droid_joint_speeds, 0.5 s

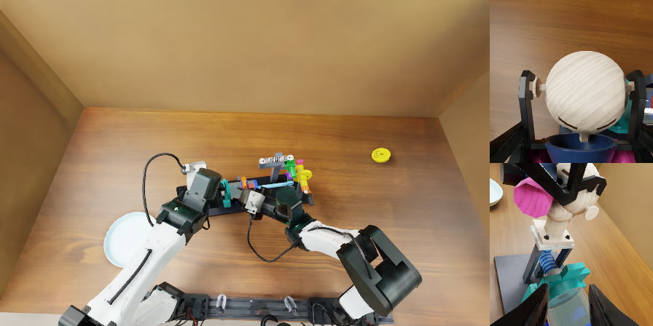R joints 35 99 36 46 -26 -33, 317 67 140, 44 86 -26, 86 -32 40, 32. L joints -22 70 54 -39 -22 -25, 313 181 186, 64 12 -75, 18 -98 -1, 73. Camera 12 40 895, 49 1 -87, 3 -100 0

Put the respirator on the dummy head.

[0.00, 0.00, 0.00, 0.00, 0.00, 0.00, 0.65, 0.01, 0.01, 0.00, 0.02, 0.01, 0.00, 0.35]
